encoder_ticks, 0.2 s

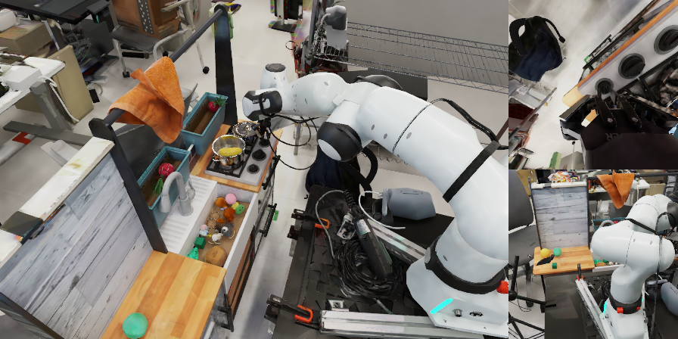R joints -28 85 -26 -46 35 135 -15, 606 -520 48, 11 -10 -99, 61 79 -1, 30. Camera 279 460 926, 25 -65 -72, -93 -36 0
1733,3015,1754,1521,2451,3582,1882,30

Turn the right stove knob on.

1734,3015,1755,1519,2453,3584,1883,30
